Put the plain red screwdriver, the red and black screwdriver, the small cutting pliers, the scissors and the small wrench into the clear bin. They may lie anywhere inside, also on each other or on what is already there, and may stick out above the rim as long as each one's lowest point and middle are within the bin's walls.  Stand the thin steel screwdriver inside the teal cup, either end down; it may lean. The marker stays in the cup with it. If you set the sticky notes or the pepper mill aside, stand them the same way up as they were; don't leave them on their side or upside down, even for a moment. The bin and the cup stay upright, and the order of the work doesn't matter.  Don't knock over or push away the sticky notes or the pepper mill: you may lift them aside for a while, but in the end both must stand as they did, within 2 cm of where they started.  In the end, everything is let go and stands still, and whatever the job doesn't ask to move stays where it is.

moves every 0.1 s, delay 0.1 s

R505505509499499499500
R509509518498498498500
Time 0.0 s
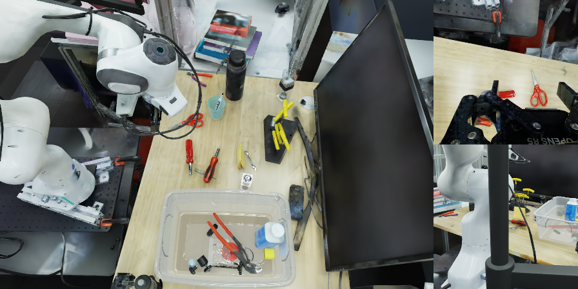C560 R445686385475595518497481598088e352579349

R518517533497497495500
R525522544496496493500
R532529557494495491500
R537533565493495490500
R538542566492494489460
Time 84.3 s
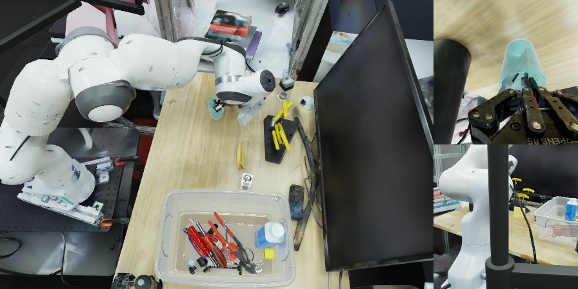C560 R495725431456581539434500425007e430612361

R499500499500500500511
hold
hold
hold
hold
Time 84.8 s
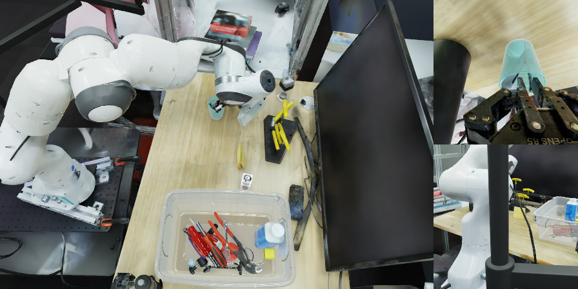C560 R495725431456581539433500425019e430612361

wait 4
R501496498
R503492497
R507482493
R510473490
R512461489
R512452488
R509448491
R506447493
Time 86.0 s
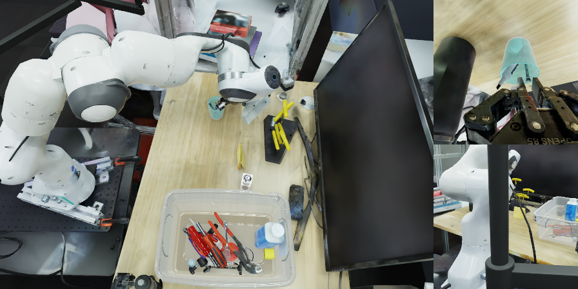C560 R498716428458582539433501426019e428609359

R503454496499499502540
R501461498499499502540
R500472499499499502540
R500479500499500503540
R499487500499500503540
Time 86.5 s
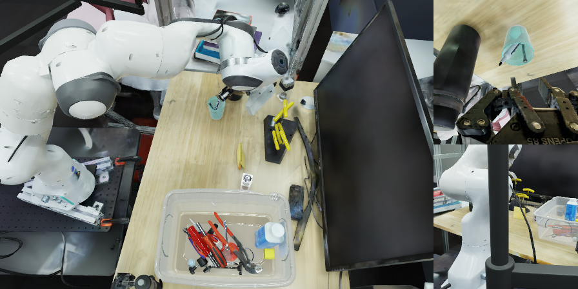C560 R500702426458582539434501425044e425605358

R499491499500500503532
R500493499500500502523
R500493500500500502514
R499493500500500502505
R499493501
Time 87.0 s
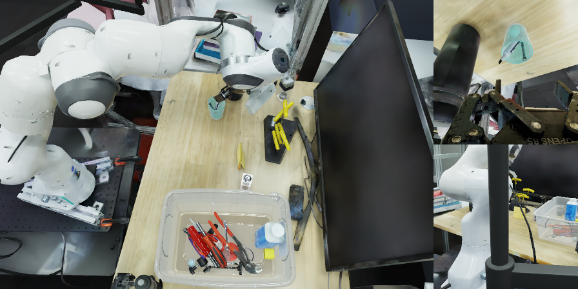C560 R500701426457582539433501425081e425605358

R500494501
R501496501
R501498501
hold
R500502501
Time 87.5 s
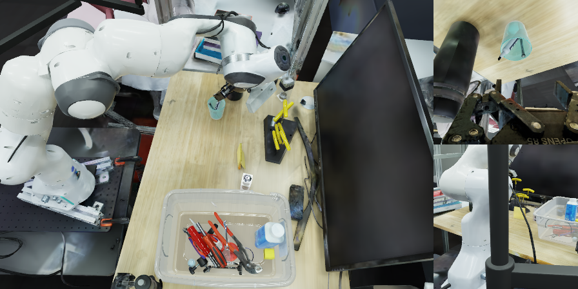C560 R500699426456581539433499425080e425605358

R500502501
R501502501
R501502501
R501502501
R501502501
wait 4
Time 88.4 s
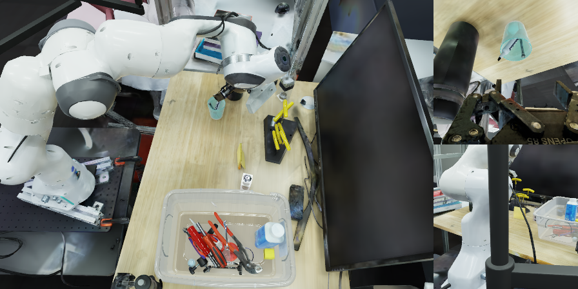C560 R500699426456581539433499425080e425605358

hold
hold
hold
hold
hold
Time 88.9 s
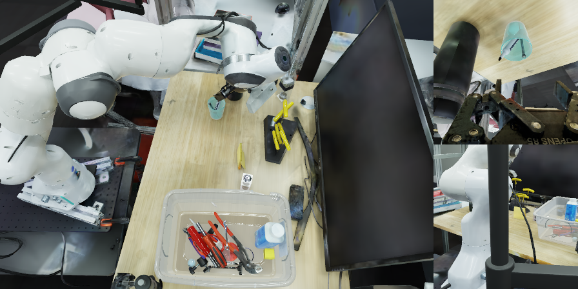C560 R500699426456581539433499425080e425605358

hold
hold
hold
hold
hold
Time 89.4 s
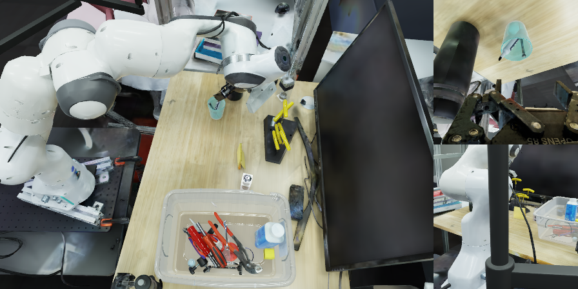C560 R500699426456581539434499425080e425605358

done
